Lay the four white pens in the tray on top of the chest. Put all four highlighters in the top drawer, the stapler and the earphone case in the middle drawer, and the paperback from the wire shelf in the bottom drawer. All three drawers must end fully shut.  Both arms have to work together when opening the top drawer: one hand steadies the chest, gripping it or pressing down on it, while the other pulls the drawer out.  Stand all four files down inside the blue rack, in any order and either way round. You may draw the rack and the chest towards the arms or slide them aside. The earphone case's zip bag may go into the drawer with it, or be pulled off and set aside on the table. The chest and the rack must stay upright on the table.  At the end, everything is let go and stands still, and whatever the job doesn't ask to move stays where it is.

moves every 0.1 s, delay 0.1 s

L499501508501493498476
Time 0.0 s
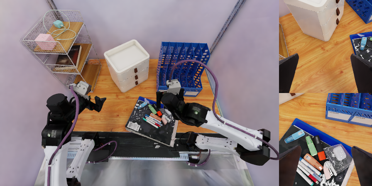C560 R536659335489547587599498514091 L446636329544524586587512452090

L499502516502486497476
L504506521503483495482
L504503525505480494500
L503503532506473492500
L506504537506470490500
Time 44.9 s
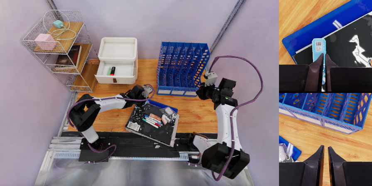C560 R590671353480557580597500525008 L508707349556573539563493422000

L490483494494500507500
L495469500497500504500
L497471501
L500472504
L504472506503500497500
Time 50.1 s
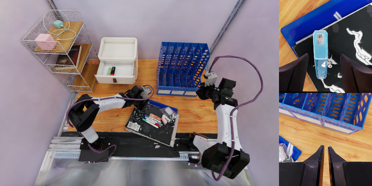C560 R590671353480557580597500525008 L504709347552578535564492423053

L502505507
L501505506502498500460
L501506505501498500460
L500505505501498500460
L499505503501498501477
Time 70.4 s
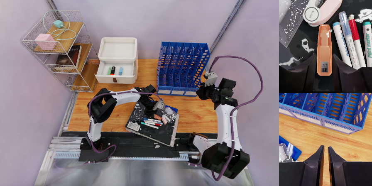C560 R590671353480557580597500525008 L525708323562566458457484411025

L497491497498501502490
L492482497497501504490
L496470501499500502490
L503459507501500498490
L505464508503500496490
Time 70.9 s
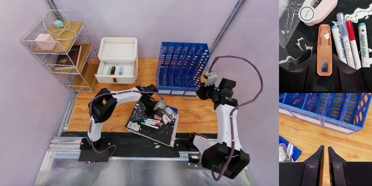C560 R590671353480557579597500525008 L525704323559567456457480412025

L503471506503500496490
L499480503502501497490
L499482503502501497490
L501481504503501496490
L502481505503500495490
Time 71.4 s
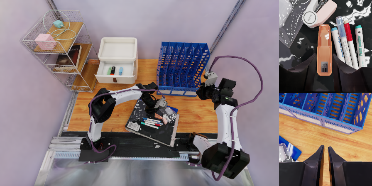C560 R590671353480557579597500525008 L525702323559568456457480412025

L502482505503500495490
L502484504502500496490
L502486503502500496490
L502490502501500497490
L500496501
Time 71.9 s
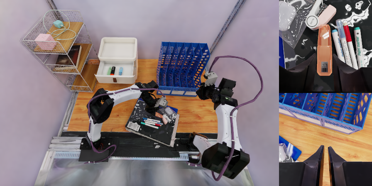C560 R590671353480557579597500525008 L526698324561567457456484412025

hold
L500502500
L500502500
L500502500
L500502499
L500502499
L500502499
L500502499
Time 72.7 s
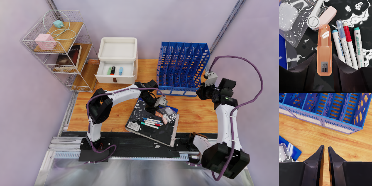C560 R590671353480557579597500525008 L526697324561566458456484412025

L500503499
L500503499
L497491508499493502490
L494478516498486504490
L490463534499473505490
L487448550501464505490
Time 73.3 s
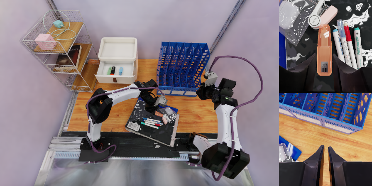C560 R590671353480557579597500525008 L525696326563566459461481410025

L483439559503458506490
L481438562504455506490
L477444559503454508490
L474451556501453510490
L473453557500453511490
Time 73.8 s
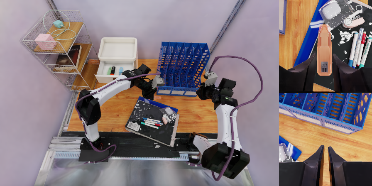C560 R590671353480557579597500525008 L520673348572569496510484402025

L471453557500452510490
L468456559501451510490
L466466560499450511490
L458479561499448511490
L450485561500447509490
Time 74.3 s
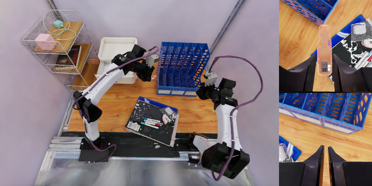C560 R590671353480557579597500525008 L513649370562570535557490419025

L436493554500446508490
L428493551503447507490
L422498545503449507490
L419501540504450507490
L425499534504456506490
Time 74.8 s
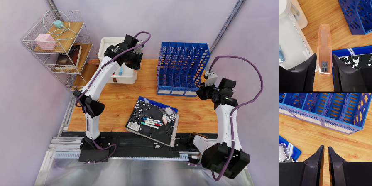C560 R590671353480557579597500525008 L490647386530573561592495461025

L430498529505461506490
L451495518505472505490
L470495510504481504490
L484495504504488504490
L489495502503492503490
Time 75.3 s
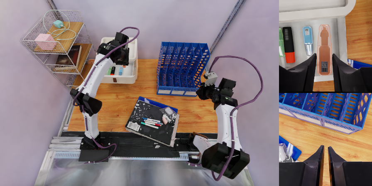C560 R590671353480557579597500525008 L475647393510573567599498488025

L491495502504493503490
L491495502504493503490
L492495502503494503490
L494494502503496503490
L497493501503497502490
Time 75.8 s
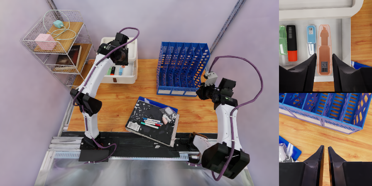C560 R590671353480557579597500525008 L472648394504573568600500493025

L499494500
L501494500
L501495500
L501495500
L501496500
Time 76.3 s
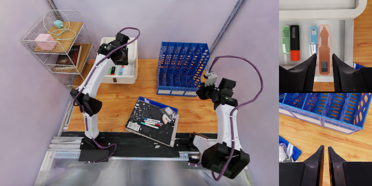C560 R590671353480557579597500525008 L472647394502572569600502495025

L501496500
hold
hold
hold
hold
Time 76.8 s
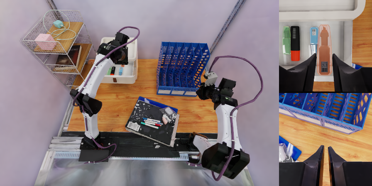C560 R590671353480557579597500525008 L472646394502571570600502495025

hold
L501512498495501500490
L501524496491502500490
L501533496487502500490
L500542497484502500490
L499551500481501502490
L498558504480500503490
L497556513481499503490
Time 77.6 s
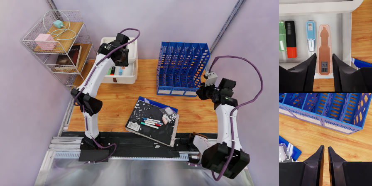C560 R590671353480557579597500525008 L473650392505577564600500492025

L497550516483499502490
L501536524490499500490
L503528527496500498490
L503526522502500498490
L502525520506500498490
